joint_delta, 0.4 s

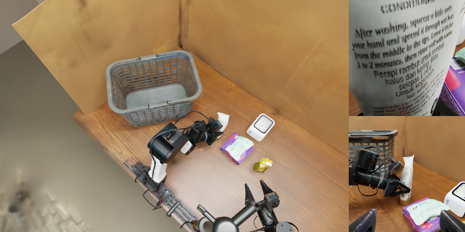R joints 12 47 15 28 -44 -1, 247 -78 248, 57 82 -4, 82 -57 -1, 60. L joints -1 105 29 51 18 5, 418 184 77, 85 -34 -39, -34 -94 7, 34. Camera -59 40 1150, 32 31 -89, 66 -75 -2

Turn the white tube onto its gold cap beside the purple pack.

R500500500500500500501 L494473497457478498531
